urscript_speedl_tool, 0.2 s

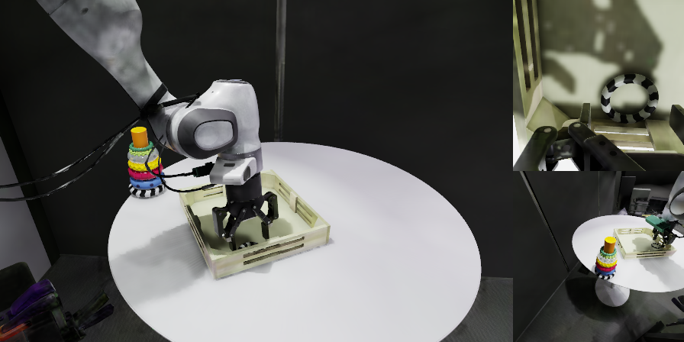R -16 488 580, 8 99 -15, 88 0 47, 77. Camera 522, 0 47 88, 100 0 0

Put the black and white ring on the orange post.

speedl(in_tool([0.000, 0.000, 0.000, 0.00, 0.00, 0.00]), a=5)
rq_move(32)
